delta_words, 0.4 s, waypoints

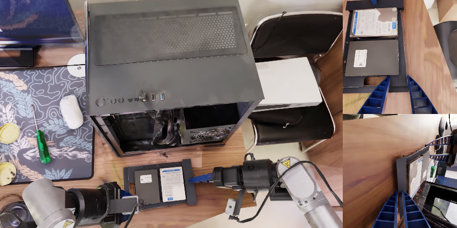R 102 842 112, -84 54 -2, -54 -84 -2, 9. L -87 833 35, 54 84 6, 10 0 -99, 33. Camera 855, 4 93 36, 100 -4 0

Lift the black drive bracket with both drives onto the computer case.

R left 10 up 143 near 22 cw 2 tipleft 1 close 9 L left 8 up 142 near 10 cw 2 close 13
